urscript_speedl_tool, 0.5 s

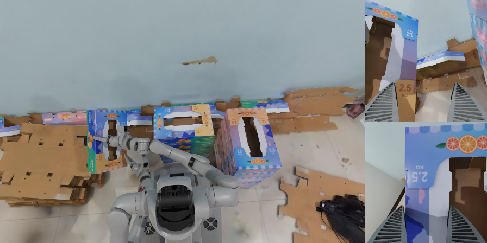R -525 1148 558, -88 35 32, 47 76 45, 92. L -349 1319 508, -46 38 80, 84 47 26, 118. Camera 1746, -1 86 50, 100 1 0

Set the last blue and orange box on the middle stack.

speedl(in_tool([0.121, -0.048, 0.004, -0.01, -0.14, -0.48]), a=5) # right
rq_move(74) # right
speedl(in_tool([0.031, -0.003, -0.049, -0.26, 0.08, -0.25]), a=5) # left
rq_move(0) # left
